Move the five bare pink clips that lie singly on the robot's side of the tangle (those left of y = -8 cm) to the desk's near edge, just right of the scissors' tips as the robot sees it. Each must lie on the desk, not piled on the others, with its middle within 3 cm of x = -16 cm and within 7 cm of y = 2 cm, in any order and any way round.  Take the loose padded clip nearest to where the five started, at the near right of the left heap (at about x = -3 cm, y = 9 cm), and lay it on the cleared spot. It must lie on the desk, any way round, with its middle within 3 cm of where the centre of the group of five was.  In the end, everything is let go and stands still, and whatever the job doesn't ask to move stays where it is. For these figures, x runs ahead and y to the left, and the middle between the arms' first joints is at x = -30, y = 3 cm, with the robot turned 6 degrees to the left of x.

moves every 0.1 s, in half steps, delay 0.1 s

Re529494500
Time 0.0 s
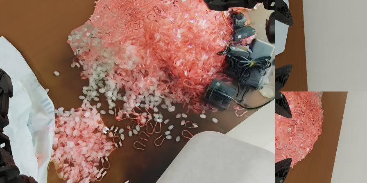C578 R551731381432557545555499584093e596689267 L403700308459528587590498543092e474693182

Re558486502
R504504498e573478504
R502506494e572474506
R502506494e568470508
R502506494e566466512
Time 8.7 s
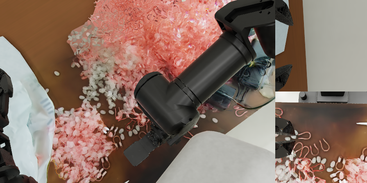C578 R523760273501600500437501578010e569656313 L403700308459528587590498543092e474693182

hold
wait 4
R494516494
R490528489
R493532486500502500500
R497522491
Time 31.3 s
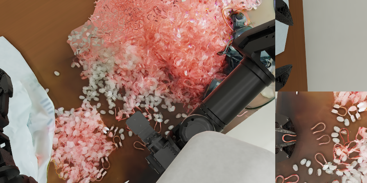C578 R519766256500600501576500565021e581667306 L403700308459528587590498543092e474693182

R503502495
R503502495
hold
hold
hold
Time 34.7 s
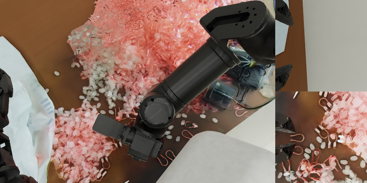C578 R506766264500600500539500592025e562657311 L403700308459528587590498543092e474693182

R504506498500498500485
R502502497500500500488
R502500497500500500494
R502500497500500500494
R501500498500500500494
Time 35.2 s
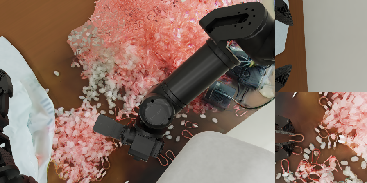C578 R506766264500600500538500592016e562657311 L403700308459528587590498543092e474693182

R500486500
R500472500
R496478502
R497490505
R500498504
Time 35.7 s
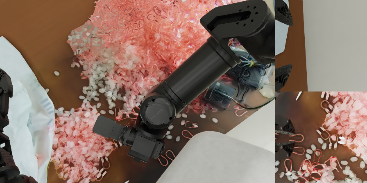C578 R506763263500600500538500592016e563657311 L403700308459528587590498543092e474693182

R498498503
R498498503
R498498503
R498498503
hold
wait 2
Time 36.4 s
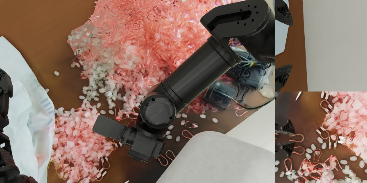C578 R506763263500600500538500592016e564657311 L403700308459528587590498543092e474693182

R510494488500512500490
R520488472500526500490
R533494452497530498504
R537498443497530498500
R537502446497530498490
R533502448496524500490
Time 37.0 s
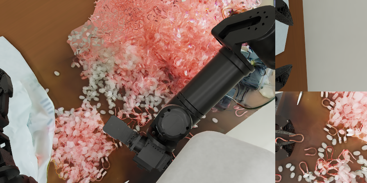C578 R512761256500600501562499579016e571663309 L403700308459528587590498543092e474693182

R525502461497518501504
R519506470498516499500
R515512476498514499490
R513512480500512500490
R514510483500510500504
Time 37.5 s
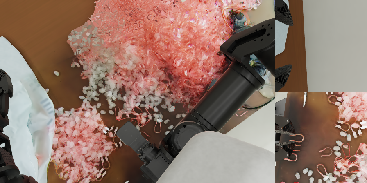C578 R516763250500600501573500569016e576668305 L403700308459528587590498543092e474693182

R515510481498508499500e498504496
R511508486e492498502
R504510491500500500490
R499512494
R500514496500500500504
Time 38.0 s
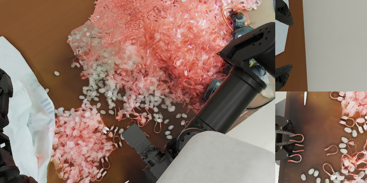C578 R517765248500600500576499565016e576669304 L403700308459528587590498543092e474693182

R502508494498500499514
R500504493497498501507e493496503
R500502493
hold
R500500496
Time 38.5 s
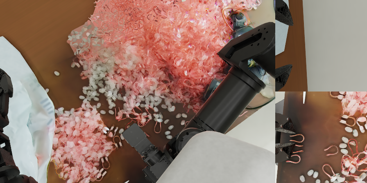C578 R518766248500600500576500565023e575669304 L403700308459528587590498543092e474693182

R499500494
R500500496
hold
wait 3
R500486500
R500474500
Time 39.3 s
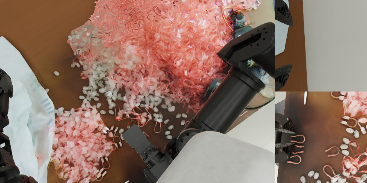C578 R518766247500600499575500566023e575667305 L403700308459528587590498543092e474693182

R491474530502488501505
R481482559502476501505
R473490580502476501500
R476496575503482499500
R481498564504486500500
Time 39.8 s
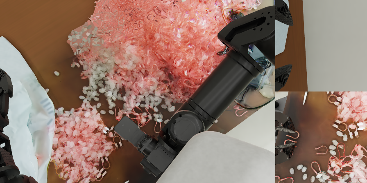C578 R515762258501600499563501578027e573660311 L403700308459528587590498543092e474693182

R485500545502490501500
R489502536502490501500
R493504533503490499500
R493506529503492499500
R491504521500494500500
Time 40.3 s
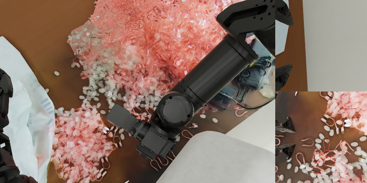C578 R512762266500600500555500584027e570655314 L403700308459528587590498543092e474693182

R495504516500494500500
R495502518500494500500
R496504517500492500500
R493504519502494501500
R495502511
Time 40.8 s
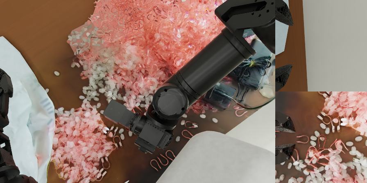C578 R511763269500600499550501587027e569653314 L403700308459528587590498543092e474693182

R498500506
hold
hold
R492508505
R487514509
R490518505
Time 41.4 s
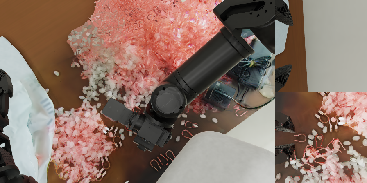C578 R509764271500600500550500587027e568653314 L403700308459528587590498543092e474693182

R497518501
R502512497499500497484
R504504498499500497484
R502500497500500500487
R501500498500500500494
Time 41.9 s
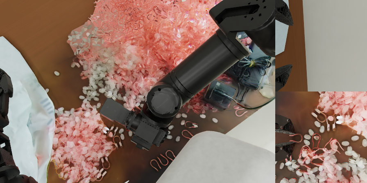C578 R509766271500600500549500587018e566654314 L403700308459528587590498543092e474693182

R503502499500500500493
R502502501500500500493
R503488499
R503474499
R497478501
R493488503
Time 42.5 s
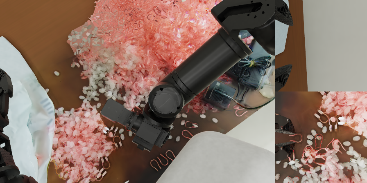C578 R510764271500600500549500587018e567654314 L403700308459528587590498543092e474693182

R496496502
R496496502
R496498502
R496498502
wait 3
R502494471500512500490
R505488441500524500490
R511492438496516500504
R511498438497514498500
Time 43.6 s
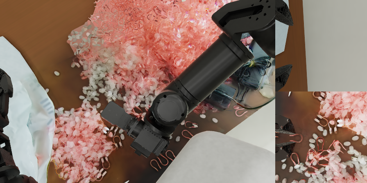C578 R510761263500600500558500581018e569657312 L403700308459528587590498543092e474693182

R507500438500520500500
R509502420497516501490
R509502442496508500490
R505506456498508499504
R504510464500512500500
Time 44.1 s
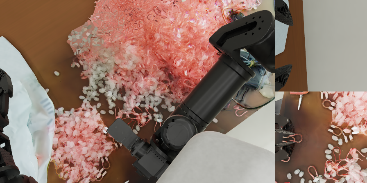C578 R511762253500600501569499572018e569664307 L403700308459528587590498543092e474693182

R505512458497510501500
R507510467498508499490
R505508470498506499490
R505508474498506499504
R504508479e487504494
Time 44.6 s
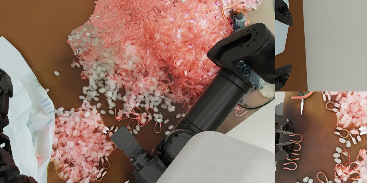C578 R511764246500600500575500566018e569668304 L403700308459528587590498543092e474693182

R504506486e483496501
R503508492
R501512498
R500512496
R502508494500500500514
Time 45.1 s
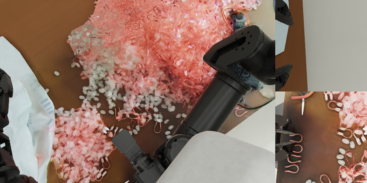C578 R511766245500600500576499566018e567669303 L403700308459528587590498543092e474693182

R503504492500500500505
R502502494
R503502495
R503502495
R503502495
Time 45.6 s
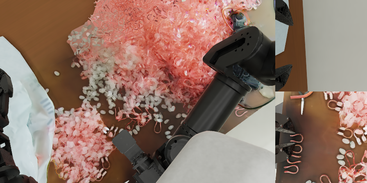C578 R511766245500600501576500565024e567669303 L403700308459528587590498543092e474693182

R500502496
hold
hold
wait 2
R500486500
R500474500
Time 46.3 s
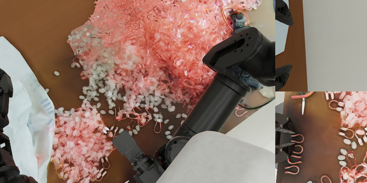C578 R512766244500600500575499566023e567669303 L403700308459528587590498543092e474693182

R501474520499518502505
R505480544500536500505
R513490558500540500500
R511496557497540501500e542488515
R512500562498542499500e538486515
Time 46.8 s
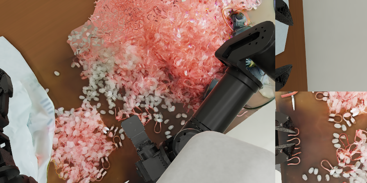C578 R513762252500600500588500547027e574668305 L403700308459528587590498543092e474693182

R510498566500540500500
R510496566502540501500
R512498560500540500500
R506498535500524500500
R506498532500520500500
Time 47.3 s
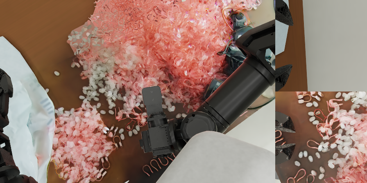C578 R516762268500600500599500513028e584666307 L403700308459528587590498543092e474693182

R507498533500522500500
R507500538500522500500
R503498525499516502500
R503502521500516500500
R504504519500516500500e502496504
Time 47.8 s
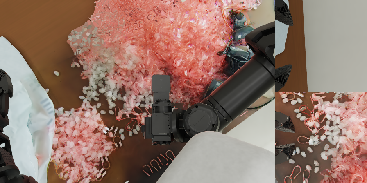C578 R517762275500600500600500497028e588665307 L403700308459528587590498543092e474693182

R504504517500514500500e502494504
R503502518500512500500
R503502518500512500500
R503504518500512500500
R503504514500510500500
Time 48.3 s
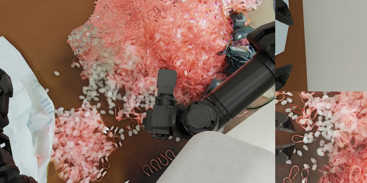C578 R517763278500600500599500486028e588665307 L403700308459528587590498543092e474693182

R502502508
R502500504
hold
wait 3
R501506510
R504512517500498500500
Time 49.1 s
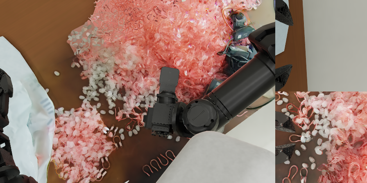C578 R518764279500600500599500484028e589665307 L403700308459528587590498543092e474693182

R505510515
R502510508
R498514503
R499510502500498500484
R499504497500498500484
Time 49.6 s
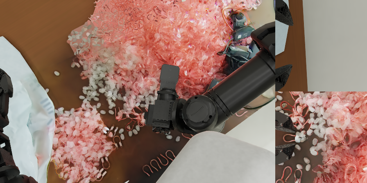C578 R518767281500600500599500484025e590665307 L403700308459528587590498543092e474693182

R498500499500500500487
R498500499500500500495
hold
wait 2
R499486497500500500506
R499472494
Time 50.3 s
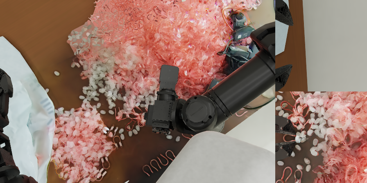C578 R518766281501600500599499484016e590665307 L403700308459528587590498543092e474693182

R498478496
R499492502
R502498504
R502498504
R502498504
R502500504
hold
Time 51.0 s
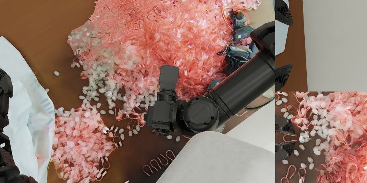C578 R518763280500600500599500484016e589665307 L403700308459528587590498543092e474693182

R492494483500484500500
R483488460500466500500
R473490442499458502500
R471496434500460500500
R472500432500460500500
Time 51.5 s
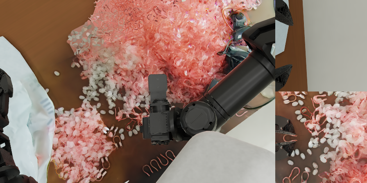C578 R514762271500600500600500510016e583664308 L403700308459528587590498543092e474693182

R471500431500458500500
R472500437500460500500
R468500435500460500500
R472500439500462500500
R477500447500468500500
